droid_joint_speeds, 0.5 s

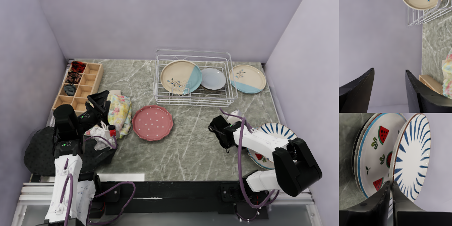R joints 28 78 35 -48 61 15, 200 -357 98, 43 -77 -48, 0 -54 84, 7. L joints 10 40 30 -3 54 93, 282 240 277, 70 -70 -12, -17 0 -99, 50. Camera -187 50 964, 51 -4 -86, -1 -100 4

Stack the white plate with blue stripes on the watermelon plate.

[0.08, 0.19, -0.17, 0.30, 0.07, 0.10, 1.00, 0.00, 0.00, 0.00, 0.00, 0.00, 0.00, 0.43]
